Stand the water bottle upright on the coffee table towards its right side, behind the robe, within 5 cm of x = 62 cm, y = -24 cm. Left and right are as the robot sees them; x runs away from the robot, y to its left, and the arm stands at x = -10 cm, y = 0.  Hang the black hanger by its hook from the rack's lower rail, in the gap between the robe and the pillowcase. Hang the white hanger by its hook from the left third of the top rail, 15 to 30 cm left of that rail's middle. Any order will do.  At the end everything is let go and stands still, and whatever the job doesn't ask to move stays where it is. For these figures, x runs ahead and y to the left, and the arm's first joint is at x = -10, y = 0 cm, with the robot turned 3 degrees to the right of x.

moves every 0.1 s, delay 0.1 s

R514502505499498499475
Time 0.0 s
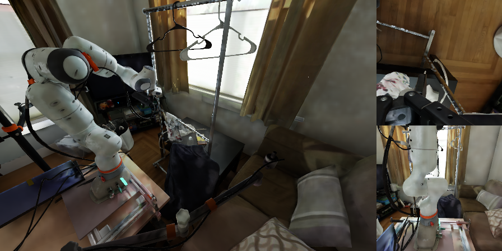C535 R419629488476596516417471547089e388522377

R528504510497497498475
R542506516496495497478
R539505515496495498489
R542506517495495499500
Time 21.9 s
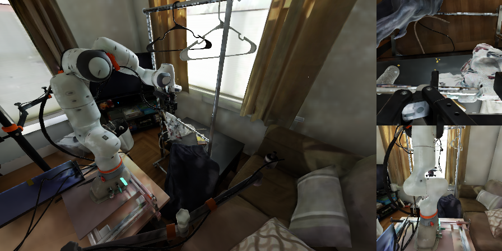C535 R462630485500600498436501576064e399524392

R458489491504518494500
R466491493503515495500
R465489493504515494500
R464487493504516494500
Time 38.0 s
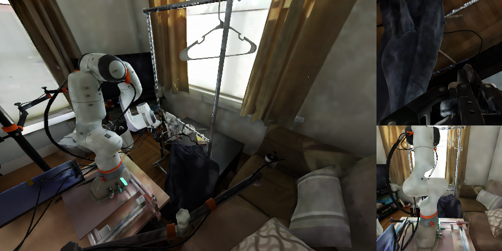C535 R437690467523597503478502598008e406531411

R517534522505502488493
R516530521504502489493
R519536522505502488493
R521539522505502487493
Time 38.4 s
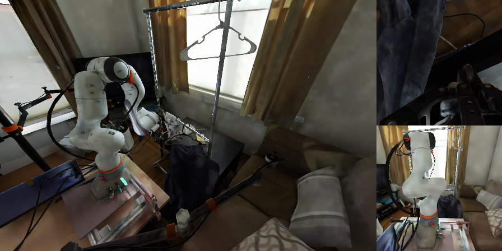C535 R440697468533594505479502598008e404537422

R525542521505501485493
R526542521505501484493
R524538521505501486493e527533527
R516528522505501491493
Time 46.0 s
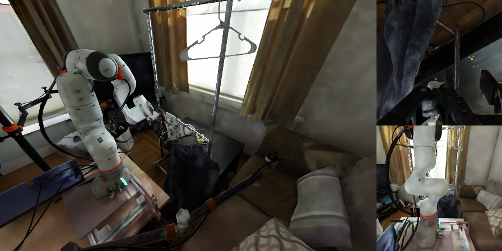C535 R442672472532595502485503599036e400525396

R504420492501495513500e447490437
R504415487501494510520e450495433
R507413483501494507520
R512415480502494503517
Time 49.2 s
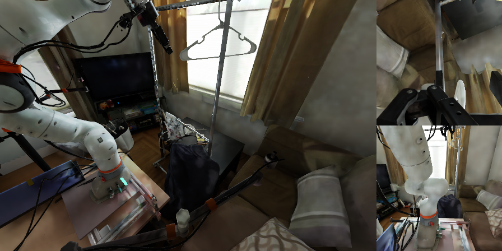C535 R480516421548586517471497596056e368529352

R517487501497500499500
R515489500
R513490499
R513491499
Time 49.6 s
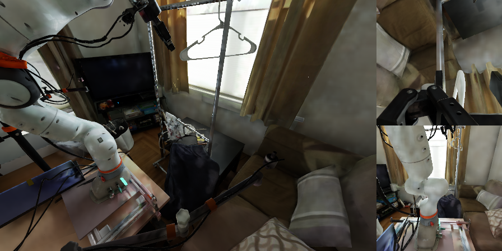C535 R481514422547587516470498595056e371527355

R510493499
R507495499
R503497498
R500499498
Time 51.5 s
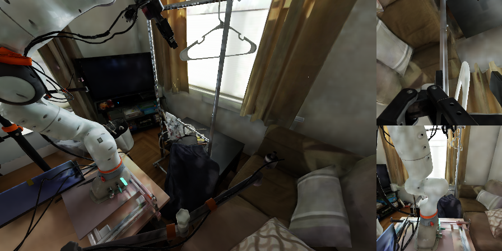C535 R484513421548587515470500596056e373526357

hold
R510510507
R519520513500502500500
R527527515
R532530514
R528525511
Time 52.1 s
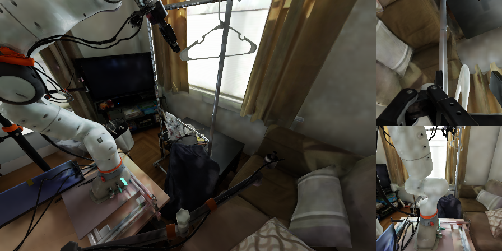C535 R489519424548587513471502596056e373526357

R523518508
R515509505502501500460
R509502503503501499460
R506499502503501499460
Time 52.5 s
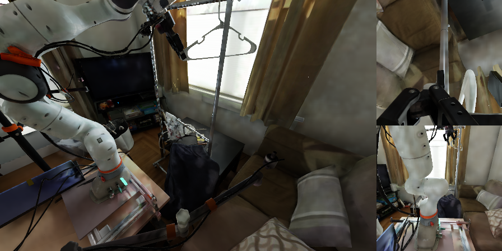C535 R493524425547587513471502596043e374525359

R505498502503501499460
R504499502502501500468
R504499502502501500478
R503499502502501500489
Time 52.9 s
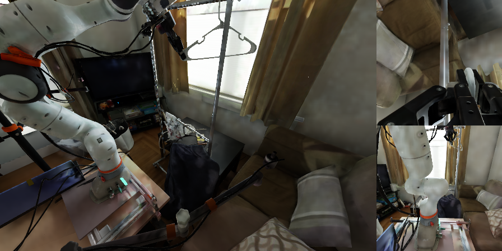C535 R494524425548587513471502596008e375525358

R502499503502500500493
R501499503502500500493
R500499503501500500493
R500500503
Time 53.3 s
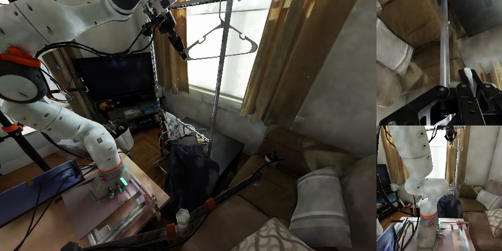C535 R494524425548586514472501596008e375525358

R499500502
hold
hold
R500489501
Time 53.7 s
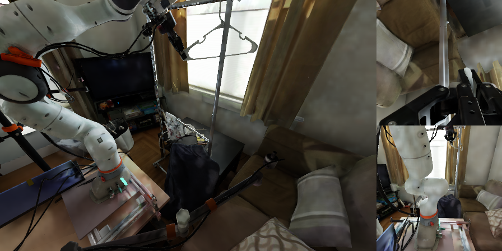C535 R494524426548586514472500596007e375525358

R500478500
R500467500
R500460500
R499470500
R500481500498499503493
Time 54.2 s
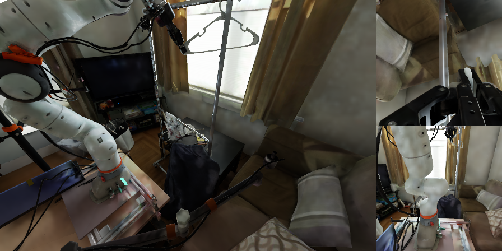C535 R494515426551585515473499596007e377525360

R500491500498499503493
R499496500498499503493
R498497499498498503493
R497497499498498503493
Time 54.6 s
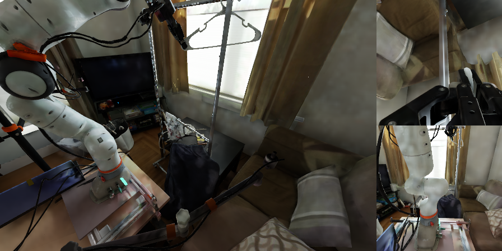C535 R495514426550585514473499596007e379524362

R497497499498498502493
R499498499
hold
hold
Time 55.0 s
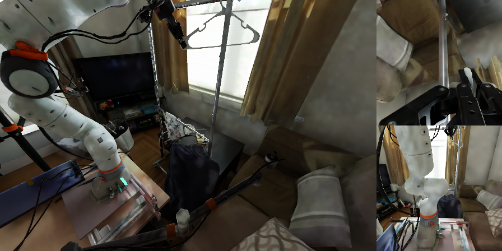C535 R494513426548586514472500596007e380524363

hold
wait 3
R487500507501499500493
R475500515
R463500523500497500493
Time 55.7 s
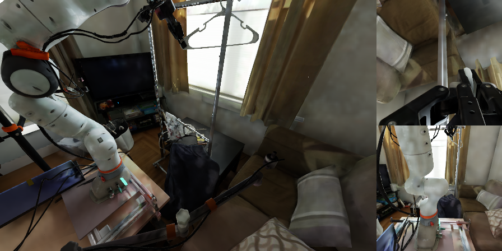C535 R493513427548587515470500596007e380524363

R466501519
R465502523501499499493
R465504526502499500493
R462506531502498500493
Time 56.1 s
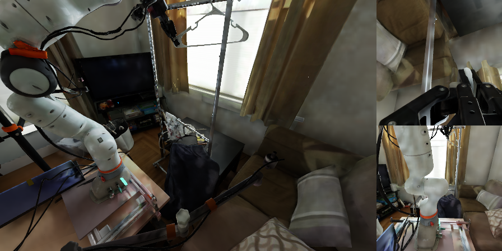C535 R484511434548586516466501594007e378524363

R469507525
R468507526501499500493
R467507527501499500493
R464506532501499500493
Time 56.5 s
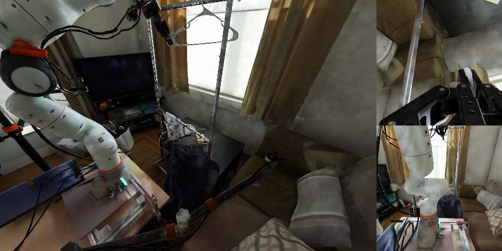C535 R476511443547587518462501592007e376524363

R470506525
R470506526501499500493
R469505527501499500493
R465505532501498500493
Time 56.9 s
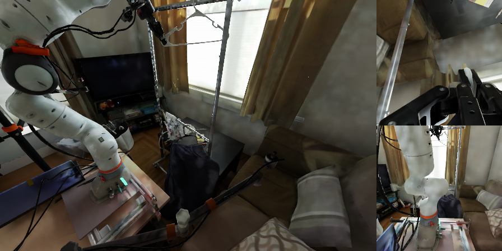C535 R469512451546586520459501591007e376524363

R472505526
R472504528501499500493
R471504529501499501493
R467503534501499501493
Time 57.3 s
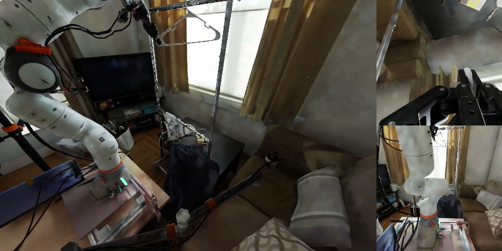C535 R461512459545586522455501589007e375524364

R474501528
R473500529501499500493
R472499531501499500493
R467499535502498500493
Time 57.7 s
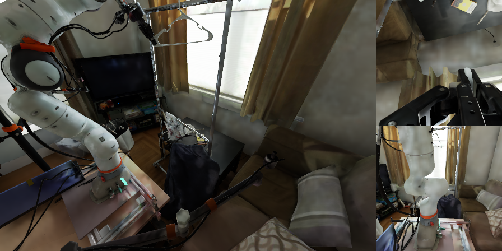C535 R453513467544587523451501587007e376524366

R473499529
R472499530501499501493
R471498531501499501493
R467498536501499501493
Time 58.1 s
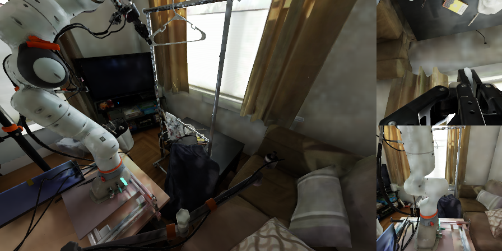C535 R444513477543586526447501585007e377523369

R473498529
R473498530501500500493
R472498531501499500493
R468498535501498500493
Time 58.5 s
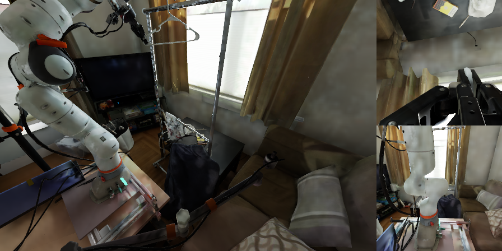C535 R437513485541587527444501583007e378523373

R474498528
R474497529501500499493
R474496530501500499493
R470496535501499498493
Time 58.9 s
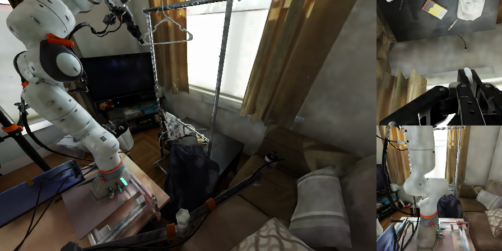C535 R429513493539587530440500580007e380522378

R476496528
R476497530
R476497532501501499493
R475497534
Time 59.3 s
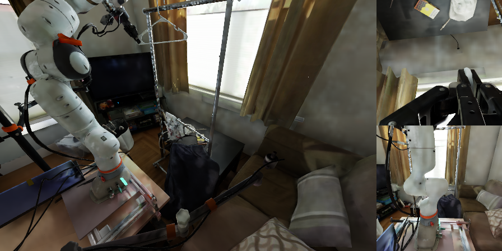C535 R421514503538587531437500578007e383523385

R475500537
R478502537
R481502534
R486507525502502499493
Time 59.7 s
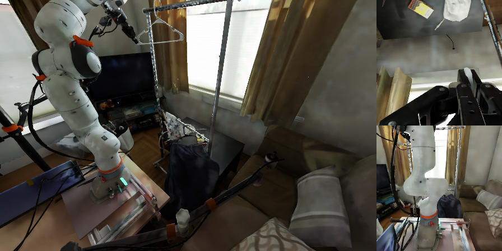C535 R415515512538587531436501577007e387523393

R490510516502502499493
R494510508502503499493
R494506505503503498493
R494507504503503498493
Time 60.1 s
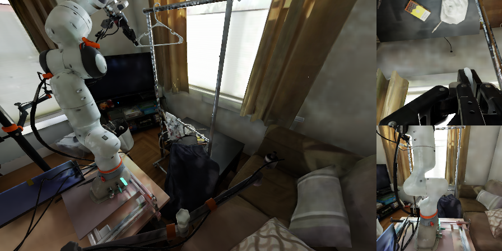C535 R414518516537588530436501577007e388524397

R494508503503503498493
R494510503503503498493
R494512502503502498493
R495513500503502498493
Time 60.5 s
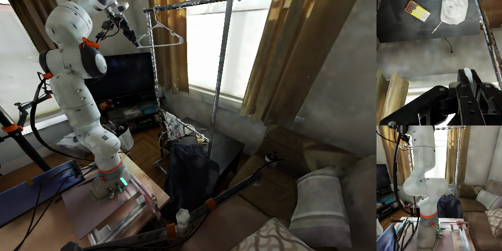C535 R413520517537588530436501577007e388524396

R496512499503503498493
R498508497503503497493
R498506497503503498493
R498505497503503498493
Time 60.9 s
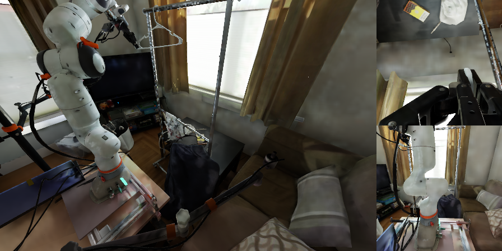C535 R413522517537588530436501577007e387524395

R497504498503503498493
R498503498503503498493
R498504498502503498493
R499504497
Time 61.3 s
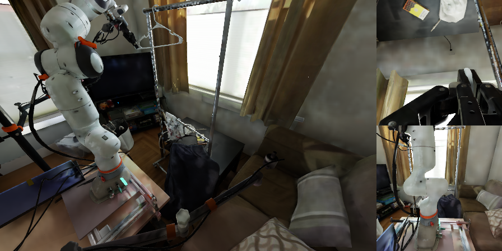C535 R412522517539587531437500578007e386523393

R500505498
R501503500
R501502501
R501500502
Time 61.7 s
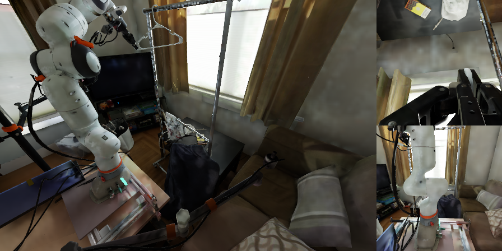C535 R412523516540586531439500579007e385523391

R500499502
R500499502
R499499502
R499499502
R499499502
R499499502
R499499502
R499499502
R499499502
R499499502
R499499502
R499499502
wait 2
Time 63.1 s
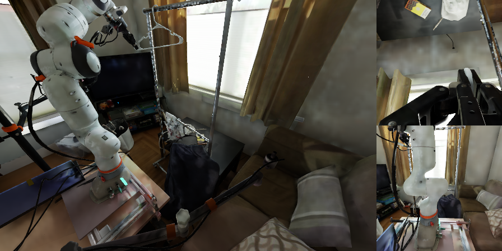C535 R412523517540586531438500579007e385523391

hold
hold
hold
R501500498
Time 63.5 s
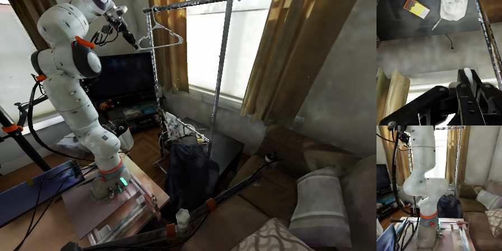C535 R412523517540586531438500579007e386523392

R501500498
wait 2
R500500498500500500538
R500500498500500500538
R500500498500500500536
R500500498500500500526
